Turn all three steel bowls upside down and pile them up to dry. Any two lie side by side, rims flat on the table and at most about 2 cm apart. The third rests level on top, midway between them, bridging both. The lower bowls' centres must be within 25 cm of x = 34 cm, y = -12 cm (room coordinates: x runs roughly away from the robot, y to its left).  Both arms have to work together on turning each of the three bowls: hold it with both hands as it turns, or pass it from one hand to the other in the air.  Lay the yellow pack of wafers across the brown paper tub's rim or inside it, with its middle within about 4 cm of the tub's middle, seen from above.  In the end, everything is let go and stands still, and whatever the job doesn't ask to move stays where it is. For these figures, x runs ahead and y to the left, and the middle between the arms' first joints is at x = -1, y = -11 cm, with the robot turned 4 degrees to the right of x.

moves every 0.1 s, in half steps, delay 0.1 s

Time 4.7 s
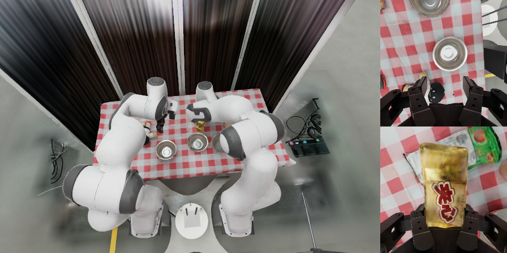C562 R525789415501600499595499468049e554659324 L468757384496599485491485402055e443650286

R615486488500526502490 L594560548480506500483
R615486490502526502490 L596558550480506502491
R615492492502524502490 L596556548482506502489
R615498492500522500490 L594556548482508502500
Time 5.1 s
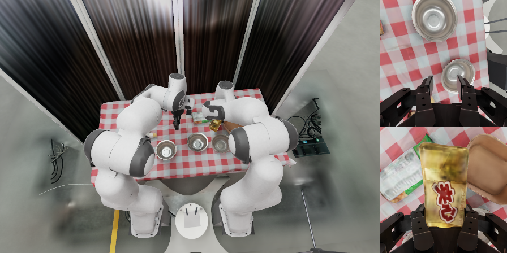C562 R554787413500600499585499448049e561656319 L490772395494595471486470406036e450657316

R613512491500522500490 L593560544482508502500
R611522493502520500490 L593562544482506502500
R581526497502512502490 L591568538484504503500
R550526500500506502490 L589570534486506503500
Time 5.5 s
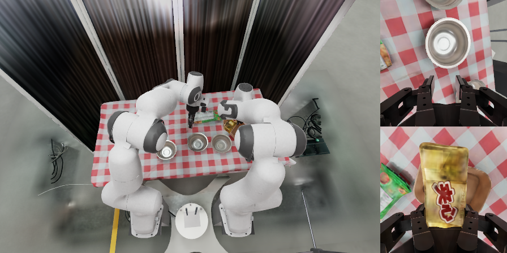C562 R574791411501600499578499438049e565656319 L507784401492591460483460410034e456668335

R512512503 L570560522490504503500
L551546512492502501500
R498496502 L520516506
R498496502 L504502502
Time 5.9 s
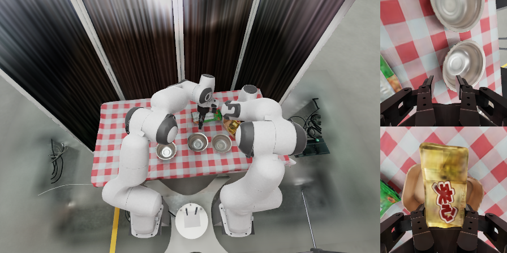C562 R575792411500600499578499437049e566656321 L518794405490589455481454413034e463680346

L498496500
hold
hold
hold
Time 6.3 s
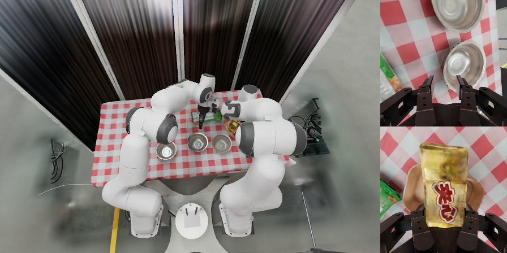C562 R575792411500600499578499437049e566657322 L518794404490589455481454413034e463681346

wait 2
R500520500 L497526486
R500538500 L494554473
R502544502 L493570467
R502532502 L494562473
R502508504502500500526 L495538484
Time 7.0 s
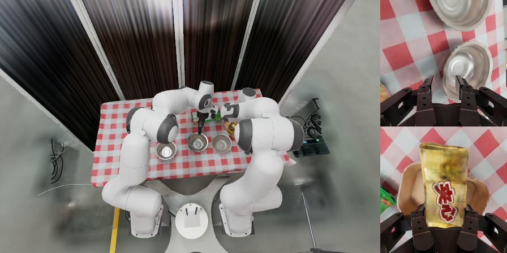C562 R575799411500600499578499437049e566659325 L516806398490589455481454413034e463681347

R500502502502500500526 L495530488
R500502500500500500526 L499518494502500500466
R500502498500500500519 L500508498502500500466
R502498500500500500510 L500500502500500502469
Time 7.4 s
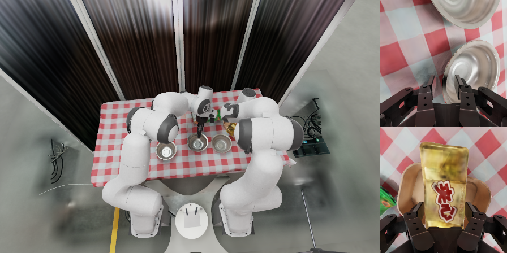C562 R575799411500600500578500437074e566659325 L516809396491589455481454413023e463682347

R502492500 L500498502500500502478
R500470500 L500500502500500500487
R500450498 L502502502502500500491
R500424498 L496484496498498502492
